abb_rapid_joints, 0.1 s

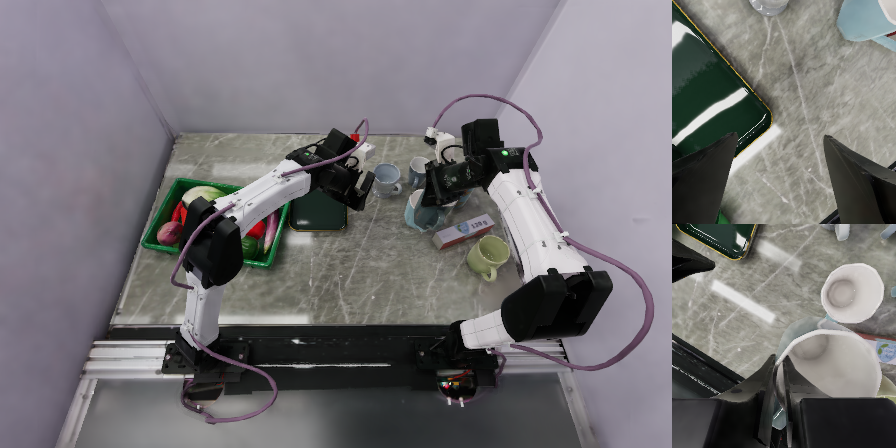R joints 4 85 84 -60 -23 -14, 321 -229 235, 42 42 -80, 47 -86 -21, 9. L joints -41 120 107 -41 7 -6, 382 -51 159, 38 -49 -79, -63 -76 16, 88. Camera -124 9 863, 51 -3 -86, -2 -100 2
T_ROB_R: MoveAbsJ [4.0,84.5,83.5,-60.2,-22.9,-14.2], vmax, fine, tool0;
T_ROB_R: g_MoveTo 8.8;
T_ROB_L: MoveAbsJ [-41.1,119.8,107.5,-40.7,6.9,-5.9], vmax, fine, tool0;
T_ROB_L: g_MoveTo 88.2;

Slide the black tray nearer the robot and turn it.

T_ROB_R: MoveAbsJ [4.3,81.6,82.2,-64.2,-19.4,-20.7], vmax, fine, tool0;
T_ROB_R: g_MoveTo 0.0;
T_ROB_L: MoveAbsJ [-43.0,125.3,112.9,-49.4,2.1,-1.1], vmax, fine, tool0;
